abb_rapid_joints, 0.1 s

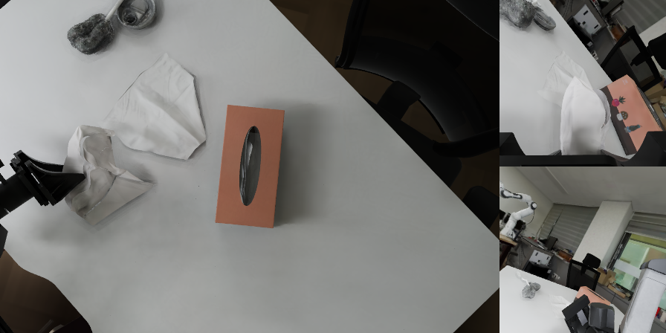R joints 49 138 44 72 48 -35, 373 209 66, 97 -3 -25, 17 -63 76, 46. Camera 588 -94 1220, 6 7 -100, 76 -64 0
MoveAbsJ [48.9,137.8,44.3,71.6,48.5,-34.8], vmax, fine, tool0;
g_MoveTo 46.1;

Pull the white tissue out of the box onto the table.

MoveAbsJ [49.8,140.3,45.3,74.0,50.7,-33.3], vmax, fine, tool0;
g_MoveTo 42.2;
